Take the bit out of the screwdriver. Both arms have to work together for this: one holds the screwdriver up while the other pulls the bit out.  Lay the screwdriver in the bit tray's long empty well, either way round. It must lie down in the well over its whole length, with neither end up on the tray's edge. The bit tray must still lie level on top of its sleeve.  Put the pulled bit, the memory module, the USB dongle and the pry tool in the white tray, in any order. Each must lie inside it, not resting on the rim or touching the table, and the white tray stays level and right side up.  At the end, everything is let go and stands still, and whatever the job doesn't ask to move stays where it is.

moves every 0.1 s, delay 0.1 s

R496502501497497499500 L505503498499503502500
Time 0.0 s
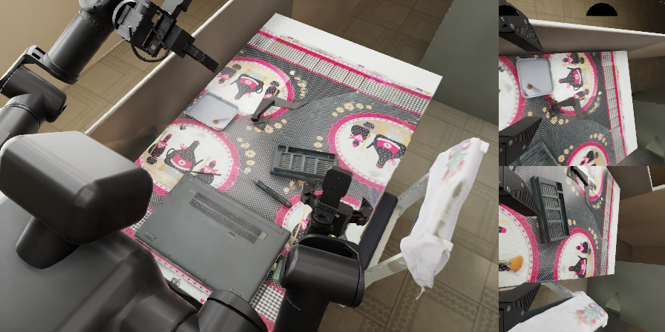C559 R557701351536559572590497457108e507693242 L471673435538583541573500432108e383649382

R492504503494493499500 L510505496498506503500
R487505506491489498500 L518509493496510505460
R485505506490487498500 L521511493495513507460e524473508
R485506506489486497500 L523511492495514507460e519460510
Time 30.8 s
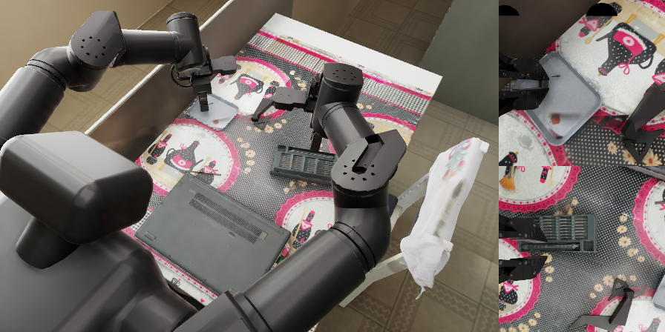C559 R547712393502600509520491597025e542622302 L462732446495598520520521404014e417627382

L501499499500500500510
L502499500
L502499500
hold
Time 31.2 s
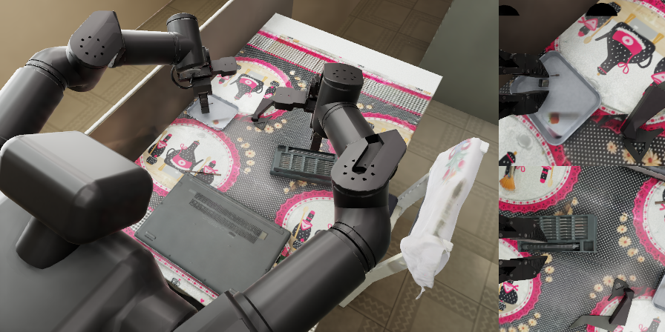C559 R547712393502600509520491597025e542622302 L462732445495598521520521404024e417627382

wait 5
R496501487 L500490498
R492503474500501500500 L500480497499501500500
R490504466499502501500 L503482486498503499500
R489505465498502501500 L503491475498504499500
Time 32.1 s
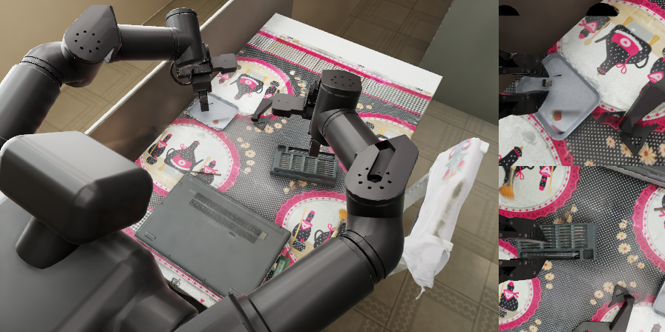C559 R545712387502600509522491597025e546620297 L462727444495598520519521404024e415624382

R489505465499502500500 L504496467496505499500
R493503477 L504497479497503499500
R493503476499501501540 L503497479498503500488
R492503470499502500540 L502497472498504500488
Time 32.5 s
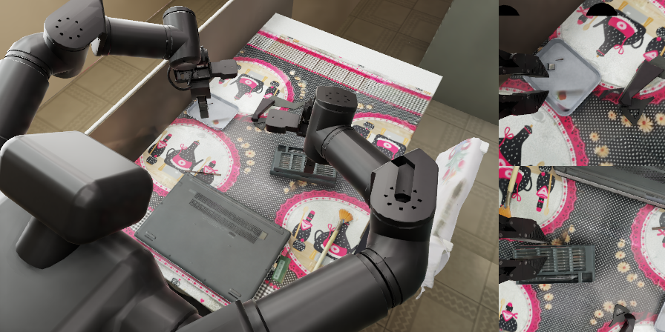C559 R541714375501600508524492597029e552619289 L463726434497599517514517403023e410619384

R489505464498502500540 L505496465497505499491
R492503477499501501527e508504485 L503497478497504499500
R493503477499501501516e508506484 L503497479497504500500
R491505470499503501508 L503497473498504500500
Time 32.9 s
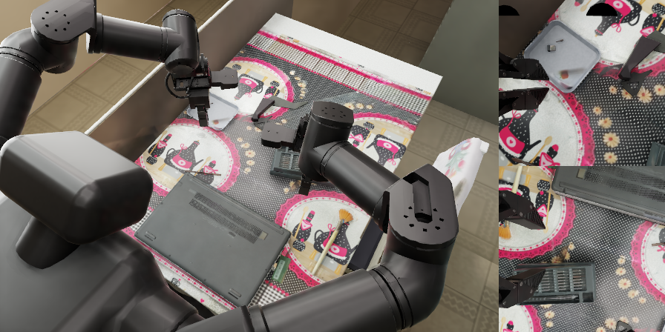C559 R539715364501600506527493596074e556618281 L464725423498599513509513401014e406616385

R487506464 L504497466497505499500
R491504477 L503497478498503499500
R492504476498501500500 L503497479498503500500
R492504470498503500500 L503497472497504500500
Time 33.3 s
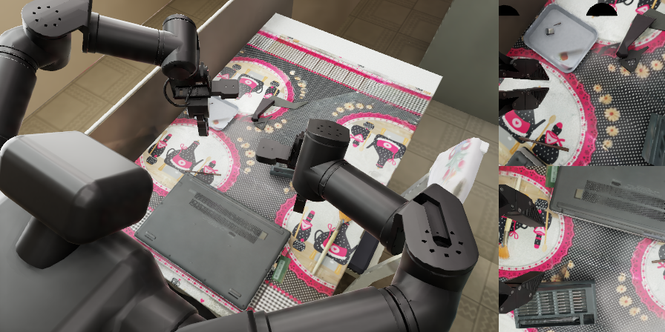C559 R535717353501600505530495595079e559619274 L465724413498599510504511401014e404615385

R489505464 L504497467496505499500e492502502
R493504477 L502497480498504499500e493503502
R492505476499502500500 L503498478498504499500
R491505470499503500500 L503498471497504500500
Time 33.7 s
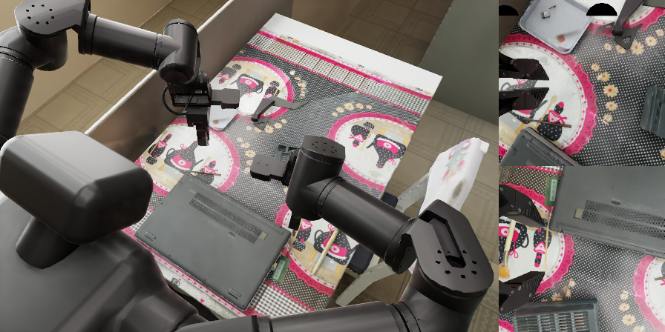C559 R532718342501600504532496595079e561620268 L466723403499600507498507400014e402615385

R487506463498502501500 L504497466496505500500
R492503477 L503497479498503499500
R492504476499501501500 L503497478498503499500
R492505470499502501500 L503497473497504500500
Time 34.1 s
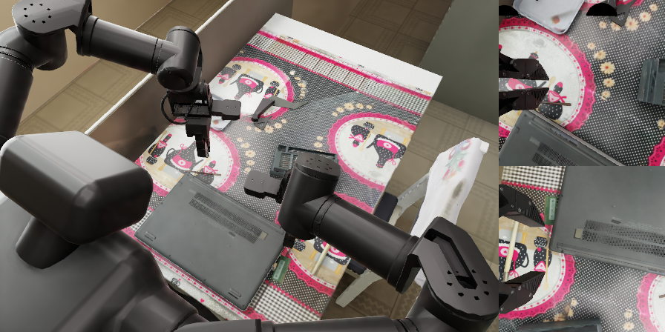C559 R528719331501600503535497594079e562621262 L467722392500600503493503400014e402614385

R489506465498502501500 L504497469497505500500
R492504475 L503497479499504499500
R493503480499501500500e501508488 L502499490
R495503481e501508488 L501499498
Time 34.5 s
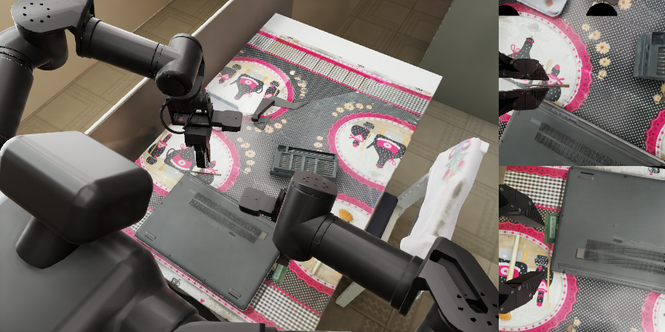C559 R526721320500600502537498593079e563623256 L468722383500600501488501401014e402614385

R493504481499501501500
R495503485
R496502488
R496502490499501500500
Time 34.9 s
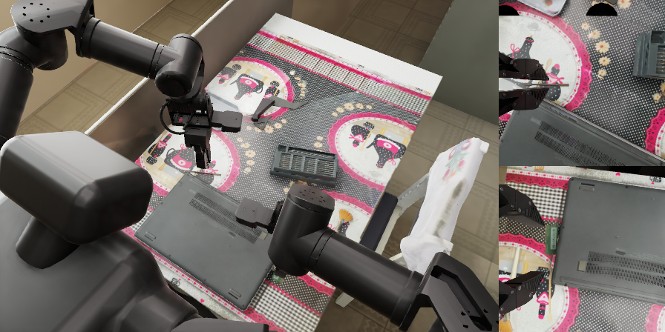C559 R524721314500600501538499592079e563625252 L468722383500600501487501401014e402614385

R497502491
R497501493
R498501493
R498502493
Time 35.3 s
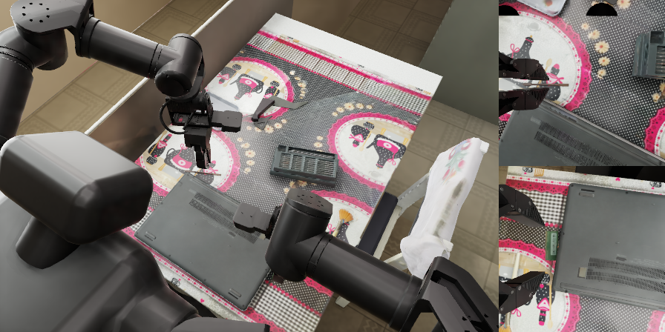C559 R523722311500600500539500592079e564625251 L468721383500600500487500401014e402614385

R498502493
R499501495
R499501497
hold
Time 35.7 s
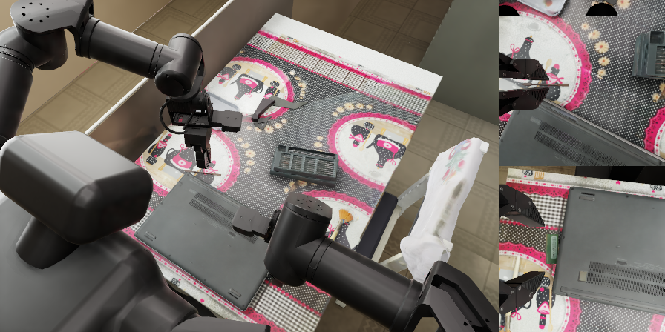C559 R522722310500600500539500592079e564626250 L468721383500600500487500401014e402614385

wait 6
R501507500 L498505501496500501500
R501514500 L496511502493501501500
R500524499 L494522502495500501500
R499529499 L495529499496499501500
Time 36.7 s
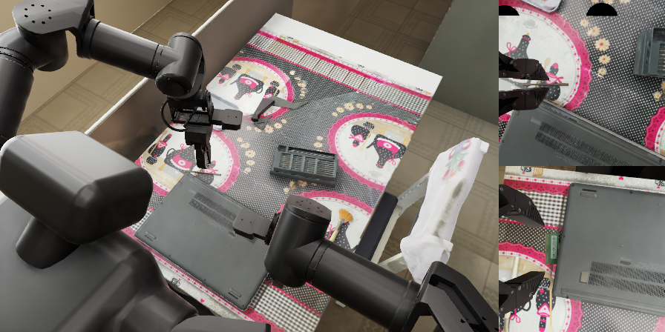C559 R523726310501600501540499592079e563627250 L468724383500600495486495401014e402616386

R498525498 L496525498497500502500
R498519498 L497519498
R498512500 L500511498
R498507499 L498508499
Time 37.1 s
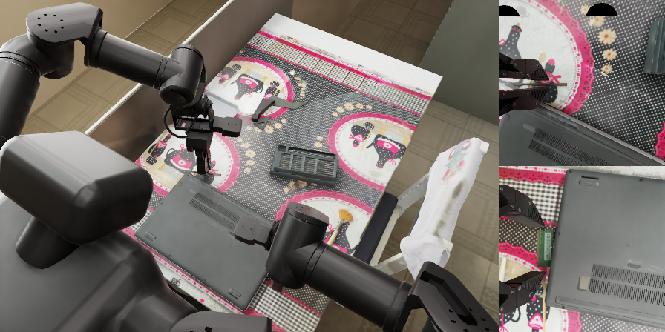C559 R523734309501600500540500592079e563630252 L467732383499600492486491401014e403620386

R498503500 L500504500
R498502501 L499502500
R498501501500499501460 L499502501501500500486
R498500501500499501460 L499502500501500500486
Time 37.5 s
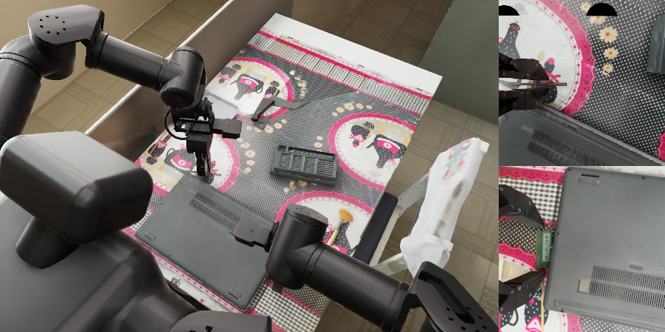C559 R523736309500600500539500592076e563631252 L467733383499600492486492401011e404621386

R499500500500500501460 L499501498500500500492
R500502499500500500460 L499501498
R501502498500500500460 L499501499
R502501497500500500465
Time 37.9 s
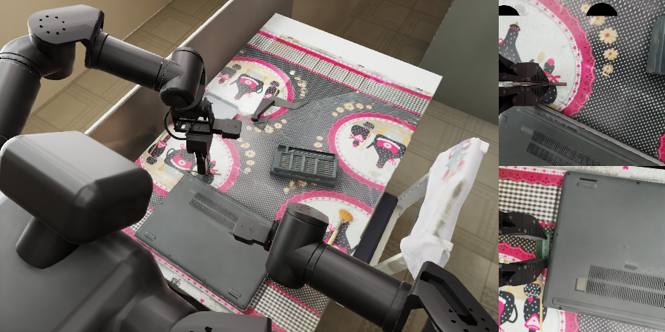C559 R522734309499600500539500592028e563630252 L467733383499600492486492401004e403621386

R503501497500500500480
R502501498500500500494e500502503
R501501498e500503504
Re499503504
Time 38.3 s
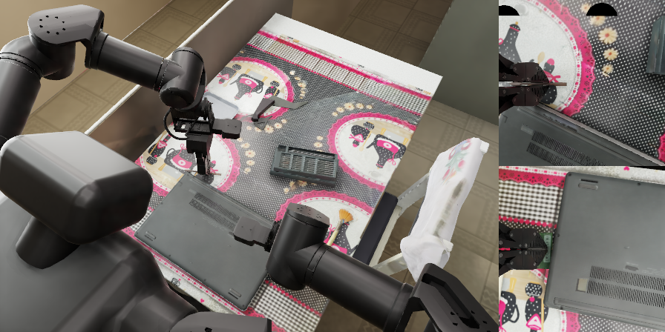C559 R522733309500600501539500592000e563630251 L467733383499600492486492401004e403621386

Re499503505
Re500500501
Re500500501
R501499498 L499494500
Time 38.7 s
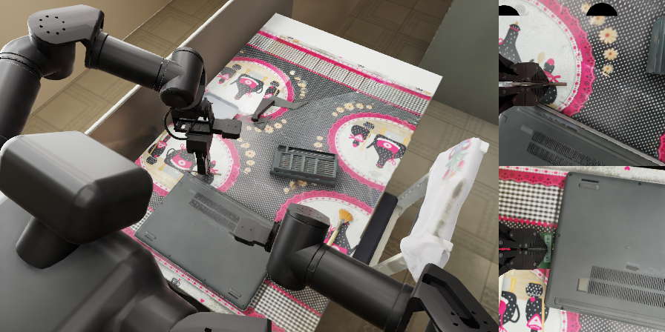C559 R523733309500600501539500592000e563630251 L467733383499600492486492401004e403621386

R502498498 L499486501
R503489498 L501471504
R504480500 L504461506
R504478503 L504473505
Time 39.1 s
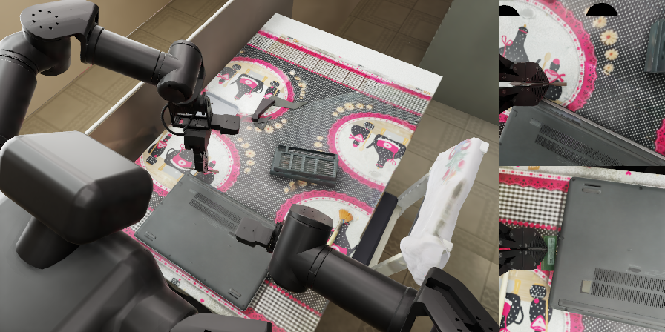C559 R524731307499600499539501592000e563628249 L466727382498600491487491401004e402618386

R503481503 L503490503
R502485503
R503487503 L501499502
R502489502 L501499502
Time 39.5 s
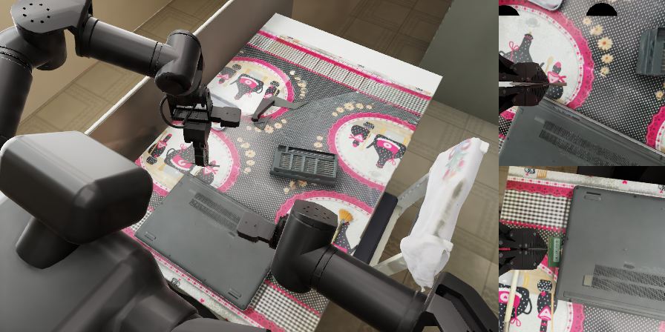C559 R524725308499600500538501592000e563625246 L466722383499600492486492401004e401614386

R502491502 L500499502
R502492502 L500499502
R502492502 L500499501
R502492502
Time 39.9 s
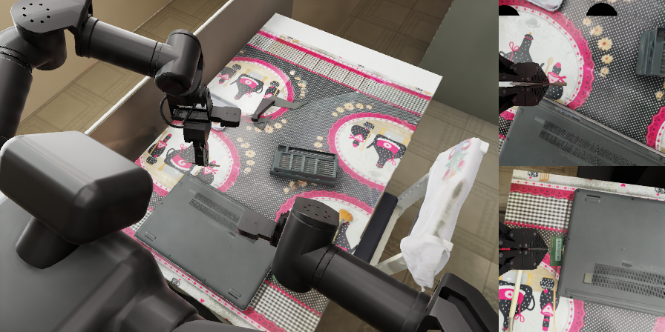C559 R524722308499600500538500592000e564624245 L467722383499600492486492401004e401614386

R502493502
R502495502
R502497501
R501498501
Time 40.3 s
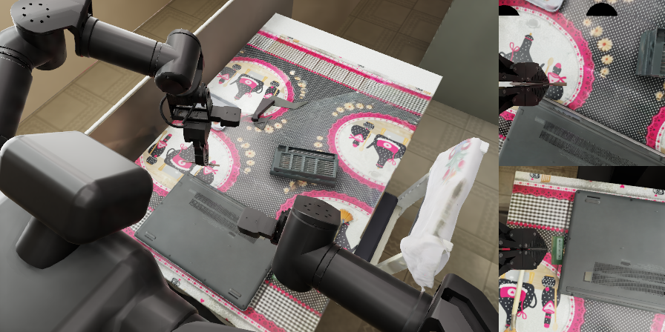C559 R525720308499600500538500592000e564623245 L466722383499600492486492401004e401614385

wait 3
R500502501 L501500512500503500496
R499504501 L501501525501506500496
R498506501499500500540 L500502533503508499496
R498507501499500500540 L499503535503509499496
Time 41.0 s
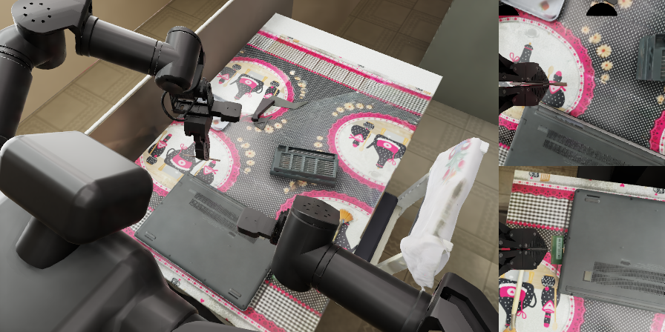C559 R524721308499600500538500592003e564624246 L467722390499600493480493402004e402614385

R498507501500500500540 L499503535503508499496
R498507500500500500540 L499503536503508500496
R498508500500500500538 L499503535502509500496
R498508500500500500527 L499503535503508499496
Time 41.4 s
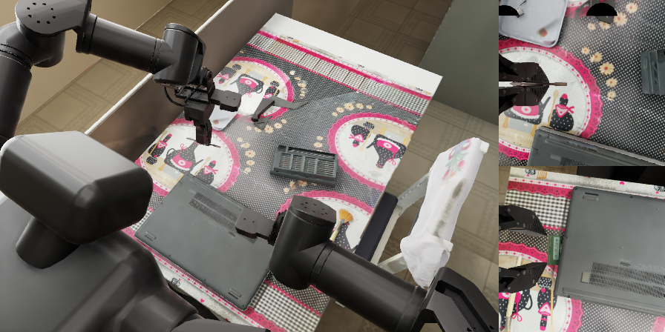C559 R523723309499600500538500592055e564625248 L467723404500600497467497406004e402613385

R498508500499500500514 L499503536503508499496
R499508500 L500503536502509500496
R499508500 L499504536503508500496
R499509500 L498505533503508499496
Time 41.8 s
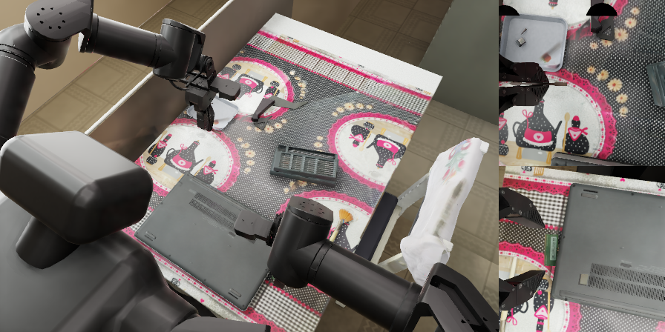C559 R523726309499600500538500592076e563626250 L467724419501600501455501411004e404615385

R500509500 L498506528502507500496
R500508500 L499506524502505500496
R498507499 L500505518501504500496
R498507499 L499508511
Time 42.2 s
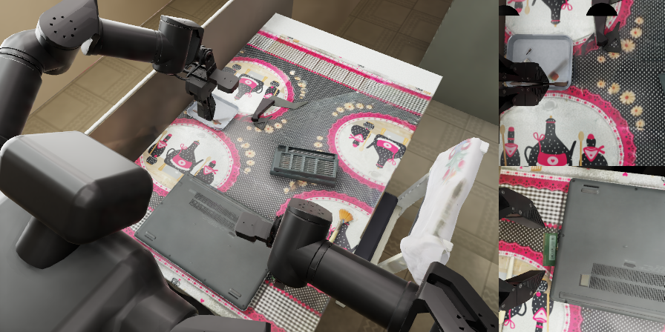C559 R523729309500600500539500592076e563627250 L467725430503600504447504415004e406619385

R498507500 L499511506
R498506500 L499512503
R498505500 L499509503500501500496
R498505500 L500508502
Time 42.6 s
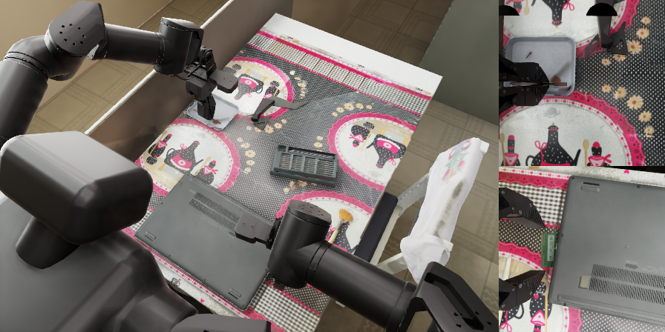C559 R523731309500600499539501592076e563628251 L467729433503600504446504416004e408622385

R498505500 L500507502
R498504500 L500506501
R498502500 L501505500
R498501500 L501506499
